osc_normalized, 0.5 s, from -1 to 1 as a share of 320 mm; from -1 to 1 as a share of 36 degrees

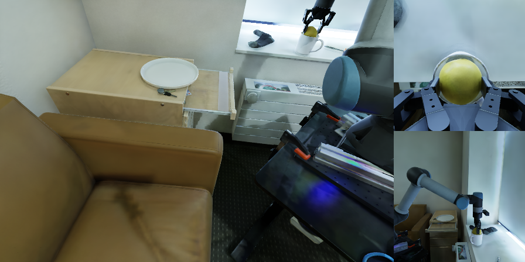R 452 -540 150, -1 0 -100, -77 -64 0, 57. Camera 121 629 469, 47 -51 -72, -69 -72 6

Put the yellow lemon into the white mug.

[0.000, 0.002, -0.003, 0.000, 0.000, 0.000, -0.77]
